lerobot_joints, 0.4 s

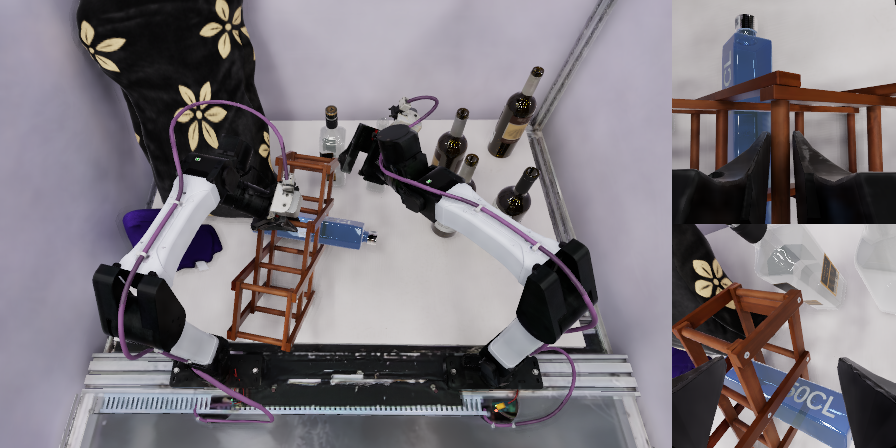R joints 37 93 80 -14 13 42, 398 -16 262, 82 35 -45, 8 -85 -52, 84. L joints -14 87 79 -70 53 87, 263 123 224, -6 -80 -59, -97 20 -17, 12. Camera -160 12 968, 49 3 -87, 1 -100 -3
{"right_j1.pos": 36.9, "right_j2.pos": 93.3, "right_j3.pos": 79.5, "right_j4.pos": -13.7, "right_j5.pos": 13.2, "right_j6.pos": 42.2, "right_grip.pos": 100, "left_j1.pos": -13.7, "left_j2.pos": 86.7, "left_j3.pos": 79.0, "left_j4.pos": -69.8, "left_j5.pos": 52.8, "left_j6.pos": 86.6, "left_grip.pos": 15}

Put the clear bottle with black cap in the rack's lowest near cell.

{"right_j1.pos": 36.3, "right_j2.pos": 106.0, "right_j3.pos": 98.6, "right_j4.pos": -22.1, "right_j5.pos": 10.5, "right_j6.pos": 22.1, "right_grip.pos": 100, "left_j1.pos": -13.7, "left_j2.pos": 86.7, "left_j3.pos": 79.0, "left_j4.pos": -69.8, "left_j5.pos": 52.8, "left_j6.pos": 86.6, "left_grip.pos": 0}
